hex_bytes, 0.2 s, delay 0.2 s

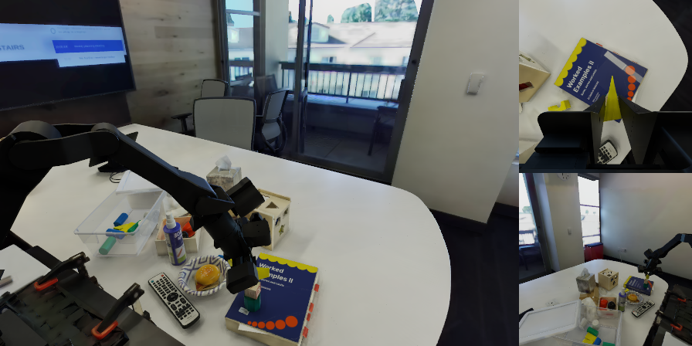R -22 480 476, 41 90 12, 13 7 -99, 16. Camera 640, -1 43 90, 100 1 0

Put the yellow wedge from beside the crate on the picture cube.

7F3803823800800800E6C
